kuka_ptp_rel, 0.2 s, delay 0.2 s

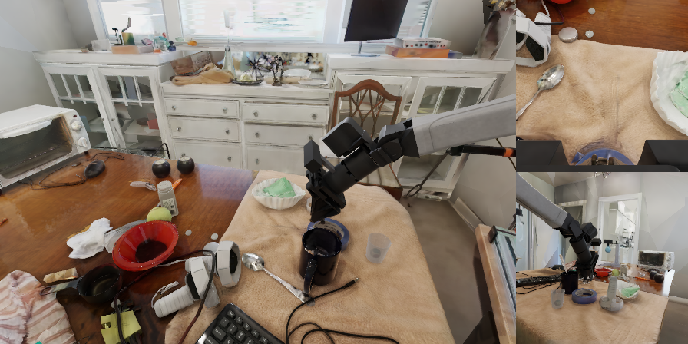R joints 4 118 91 -24 -11 -15, 508 60 81, 61 24 -76, 39 -92 3, 22. Camera 380 542 489, 45 -73 -51, -85 -52 0

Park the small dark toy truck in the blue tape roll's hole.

PTP_REL {A1 -0.39, A2 1.96, A3 -0.90, A4 0.44, A5 -0.27, A6 -0.20}
GRIP(0.0)
